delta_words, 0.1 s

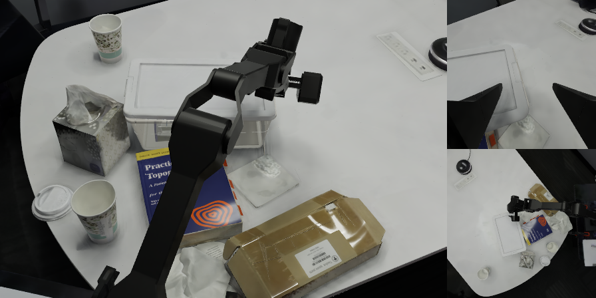R 117 754 885, 16 73 66, 98 -1 -22, 86. Camera 922, 0 73 68, 100 0 0

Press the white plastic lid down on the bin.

R right 4 down 1 tipaway 0 open 1
